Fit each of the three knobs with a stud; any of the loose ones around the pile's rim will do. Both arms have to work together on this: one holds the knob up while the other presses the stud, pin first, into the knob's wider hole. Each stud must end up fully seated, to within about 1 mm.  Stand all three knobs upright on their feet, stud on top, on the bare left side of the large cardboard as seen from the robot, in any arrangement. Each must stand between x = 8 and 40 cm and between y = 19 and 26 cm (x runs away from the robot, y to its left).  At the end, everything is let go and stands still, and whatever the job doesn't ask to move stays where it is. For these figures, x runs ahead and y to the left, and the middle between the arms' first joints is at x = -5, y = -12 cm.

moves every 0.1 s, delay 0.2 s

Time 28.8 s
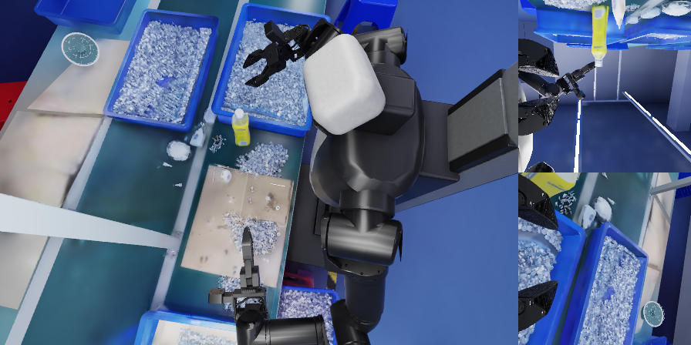C572 R484710412421561491485495599058e600698384 L487706274493477597496403476028e552688211

R519512471503489494500e526483515
R519511472504489494500
R519512469503488494500
R518511471503488495500
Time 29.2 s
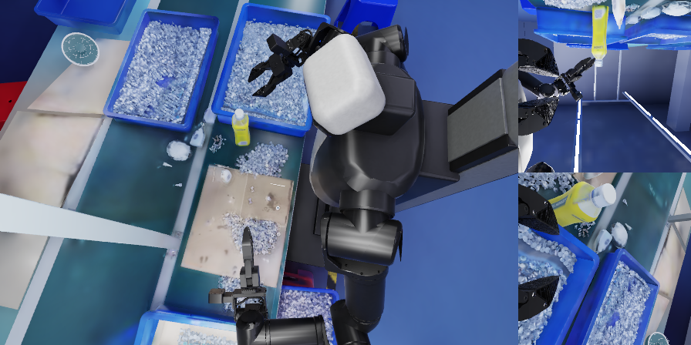C572 R491714400428567482469492595056e610693388 L487706274493477597496403476028e552688211

R518512471503488495500
R519514470503488494500
R518513472503489494500
R517515472503489495500
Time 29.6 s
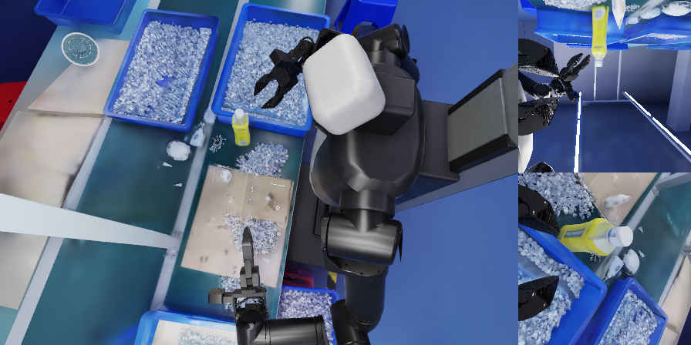C572 R498719389437573474453491588056e616687393 L487706274493477597496403476028e552688211

R518517471503489495500
R518517472502489495500
R517518473502489495500
R517521474502490495500
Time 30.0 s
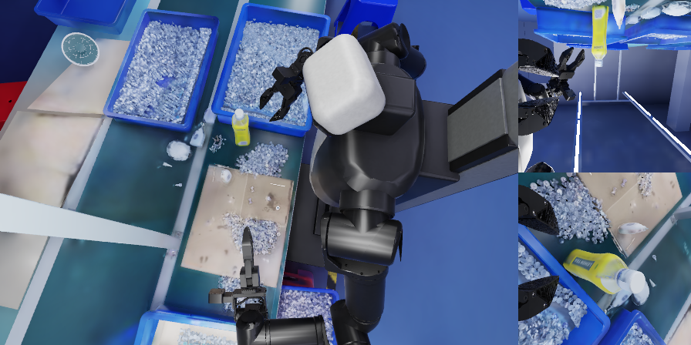C572 R505725378447579468440491579056e618682399 L487706274493477597496403476028e552688211

R517522474502490494500
R517523474503490494500
R516522474503489495500e490501512
R517521474502489495500e490503508
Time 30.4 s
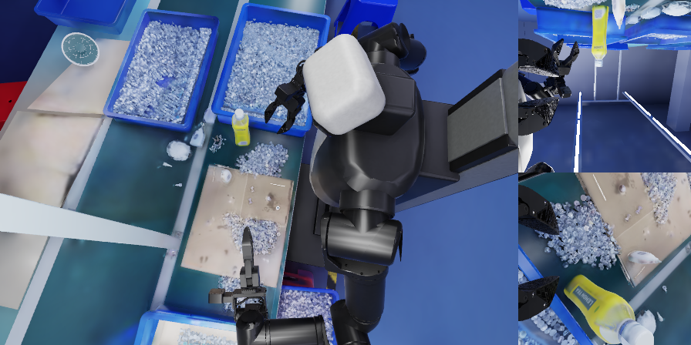C572 R511733368457583465429493570056e617679405 L487706274493477597496403476028e552688211

R516522473502490495500
R516522474502490495500
R515520476502490496500
R509513486501494497500
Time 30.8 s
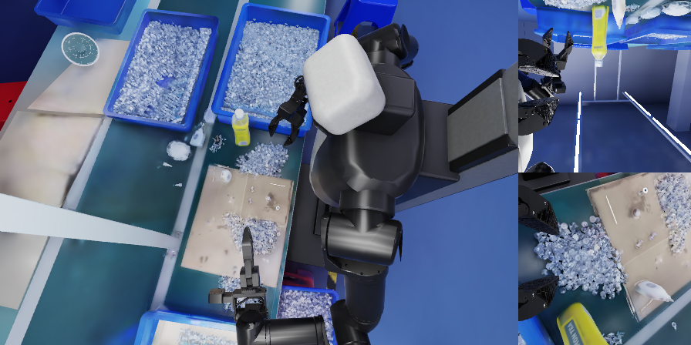C572 R517742358469587463419496558056e612680410 L487706274493477597496403476028e552688211

R508510488501495497500
R507510489502495498500
R508510488501495498500e494507496
R506509490501496498500e497506494
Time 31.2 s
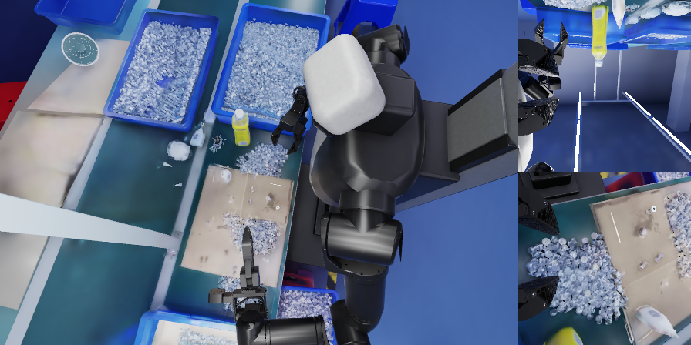C572 R521747352475589462414498552056e607682412 L487706274493477597496403476028e552688211

R505507491501497498500
R504505493
R503505495500498499500
R503505496
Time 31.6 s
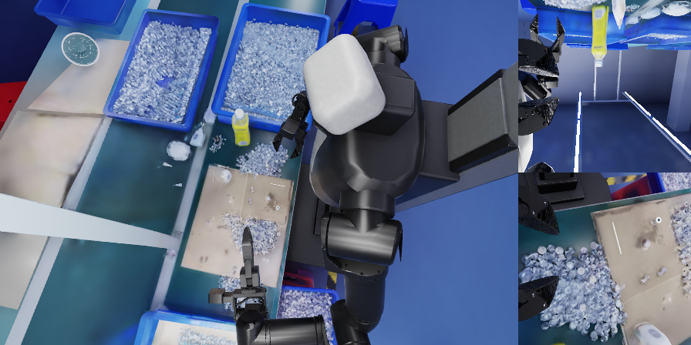C572 R523750349479590462412499548056e605684411 L487706274493477597496403476028e552688211

R503504495500498499500
R503504495
R502504496501498499500
R501502498
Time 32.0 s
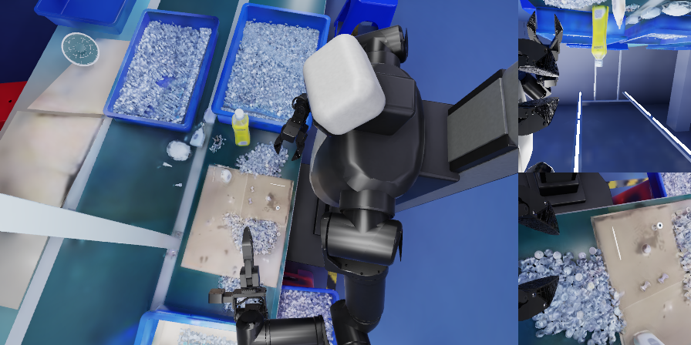C572 R524751347480590462411500546056e604685411 L487706274493477597496403476028e552688211

Re502501496
Re505500496
hold
hold
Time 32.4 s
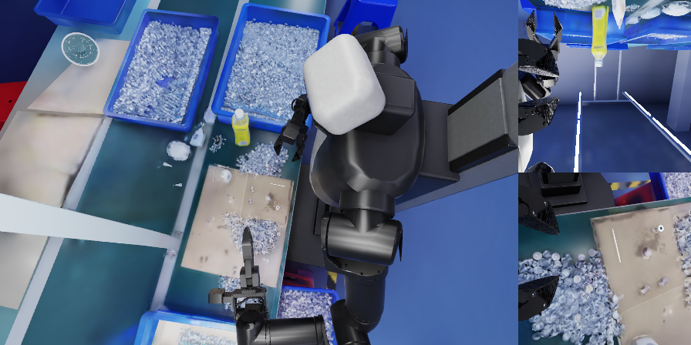C572 R524751347482591462410500544056e603686411 L487706274493477597496403476028e552688211

hold
R499507501500500500460
R498512502500500500460
R500515503500501500463
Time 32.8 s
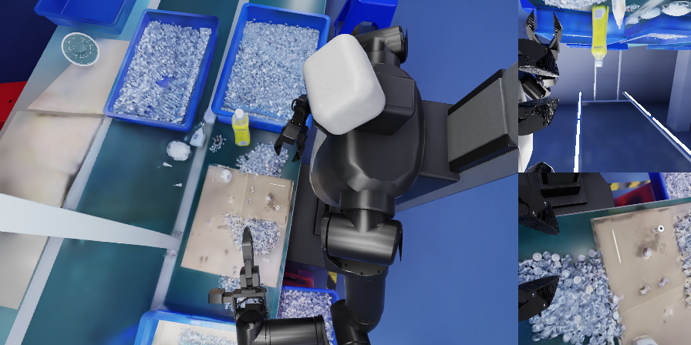C572 R524752347481591462410500544047e604686410 L487706274493477597496403476028e552688211

R499513502500501500482
R501508501500500500493
R500506500
R501507500
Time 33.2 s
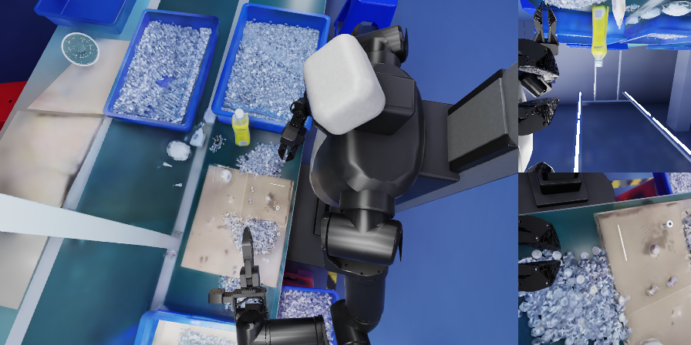C572 R523757348481591462411500545011e605686409 L487706274493477597496403476028e552688211

R501506501
R500505500
R500505500
R500504499
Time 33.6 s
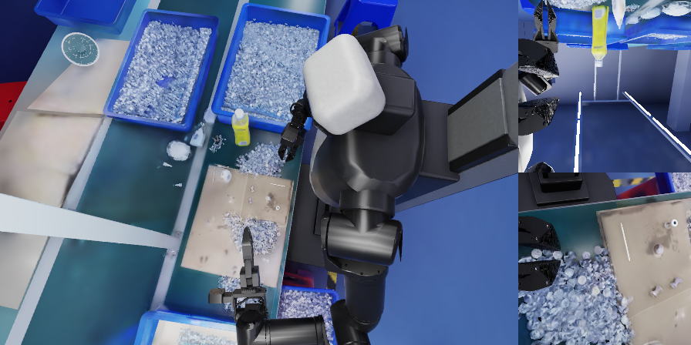C572 R523760348481591462410499545011e606686408 L487706274493477597496403476028e552688211

R499505500
R499506501
R499506502
R499504503
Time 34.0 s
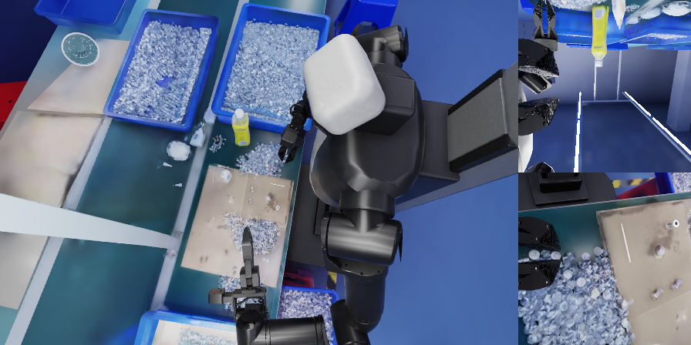C572 R524761347481590461410500544010e606686408 L487706274493477597496403476028e552688211

R499504504
R499503504501501500490
R499503504501501500490
R500503504501501499495
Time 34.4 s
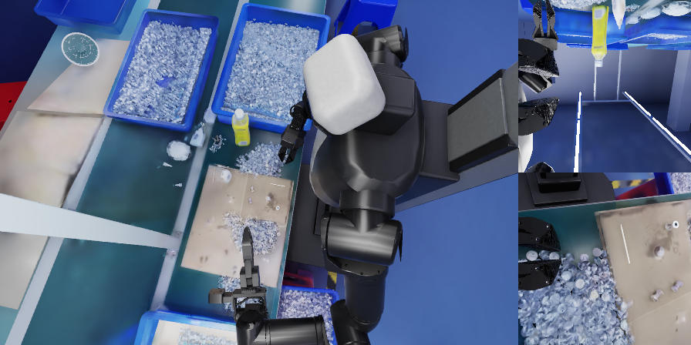C572 R523761347481590461410500544005e606686408 L487706274493477597496403476028e552688211

R501503503
R501503503
R501503503
R501503503
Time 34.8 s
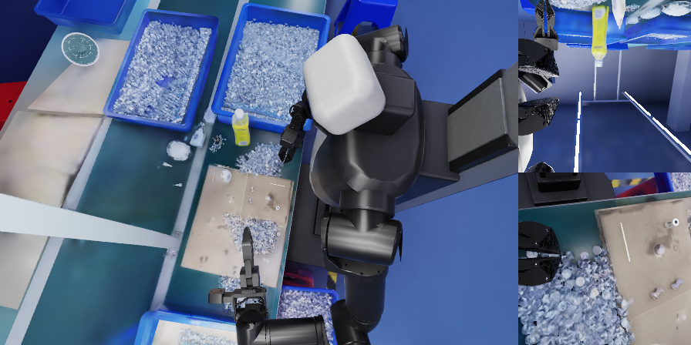C572 R523761347481590461410500544002e606686408 L487706274493477597496403476028e552688211

R501503503
R501503503
R501503503
R501503503
R501503503
R501503503
R501503503
R501503503
R501503503
R501503503
R501503503
R501503503
R501492503
R501482503
R497471495498499502499
R494467488495498503499
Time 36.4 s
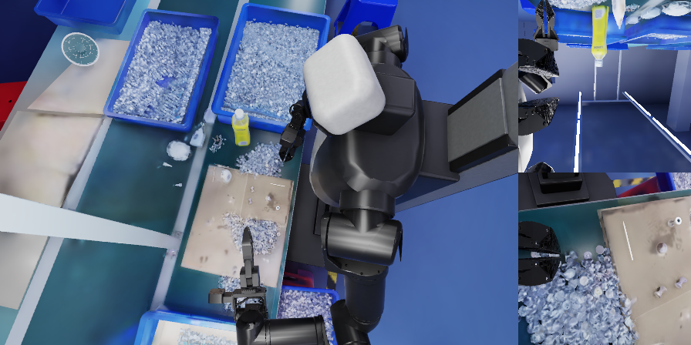C572 R524759349482591463411501546002e606686408 L487706274493477597496403476028e552688211

R492467482491498503499
R488467478489498504499
R484471472486498505499
R482474467484497506499
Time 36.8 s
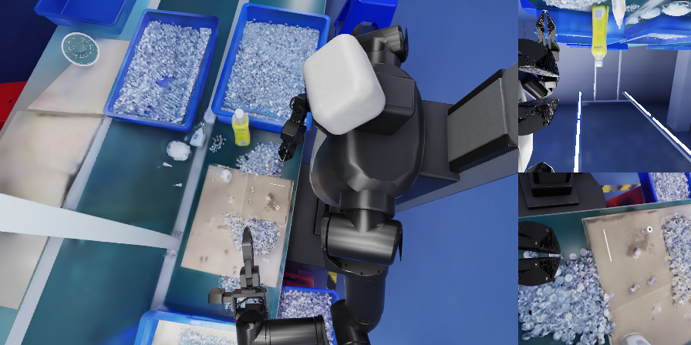C572 R521747342479586453410502543002e606686408 L487706274493477597496403476028e552688211

R482478471484498506499
R484481473485499505499e508507478
R489488482490499503499e505507482
R489487479489499503499
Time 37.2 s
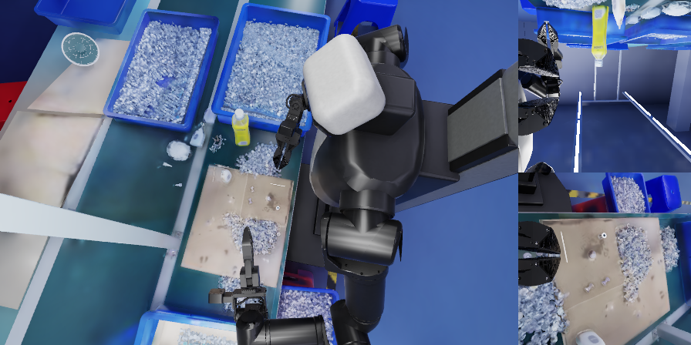C572 R514737329475571434408503539002e607688402 L487706274493477597496403476028e552688211

R486483474486498505499
R488486480489499504499
R488487481490499504499
R485482474487498505499
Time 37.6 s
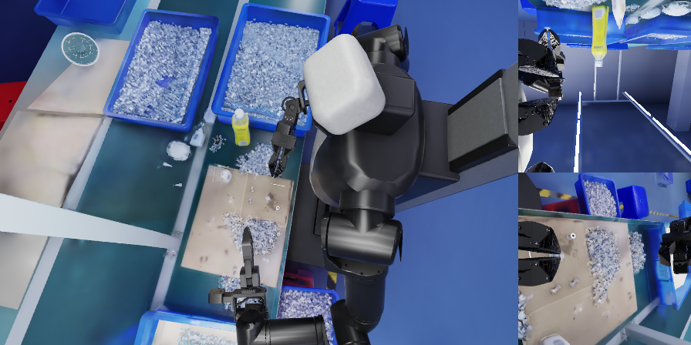C572 R510732321473558423407505536002e607691396 L487706274493477597496403476028e552688211

R488486479489498503499
R488486479489498504499
R487482473486497505499
R489486478489498503499
